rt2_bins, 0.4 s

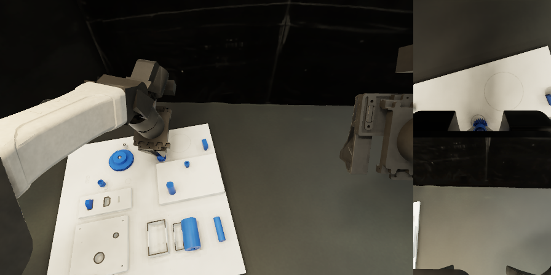R 336 -250 218, 73 -1 -68, -1 -100 0, 73. L 455 128 32, 37 -2 -93, -6 -100 0, 13. Camera 131 -18 539, 59 5 -80, 3 -100 -3

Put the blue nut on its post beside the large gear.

0 128 128 128 128 128 128 3 130 131 153 128 122 136 255
